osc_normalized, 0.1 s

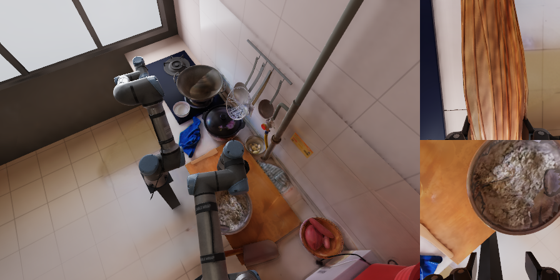R 287 54 381, -10 6 -99, -70 -71 3, 56. L 250 1017 73, 0 0 -100, -100 5 0, 54. Camera 58 -215 1419, 25 40 -88, 85 -52 0

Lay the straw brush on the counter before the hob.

[0.000, 0.000, 0.000, 0.000, 0.000, 0.000, -0.28, 0.016, -0.001, -0.032, 0.000, 0.000, 0.000, 0.67]
